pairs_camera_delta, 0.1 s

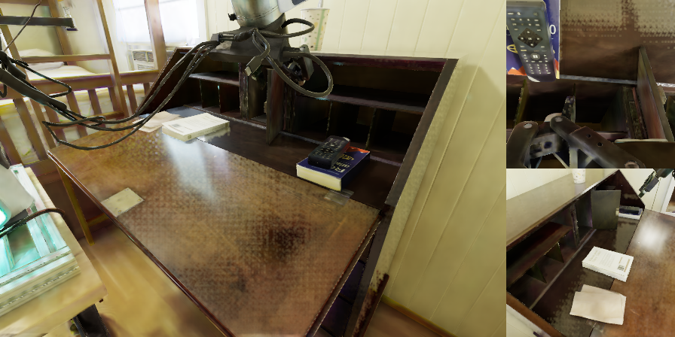R 63 -178 556, 29 50 81, -85 -26 46, 84. Camera 284, 0 -88 -47

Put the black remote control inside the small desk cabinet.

position x=+11 y=+34 z=-22 rotation rx=+1.3 ry=+1.5 rz=-1.4
